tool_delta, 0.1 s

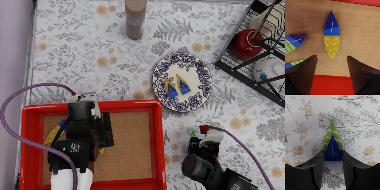R 221 706 -89, 0 85 52, 100 0 1, 35. L -112 652 -49, -4 98 18, 99 1 17, 58. Camera 723, 5 99 13, 100 -5 0

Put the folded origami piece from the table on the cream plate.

R489511503496495497484 L500500500500500500501
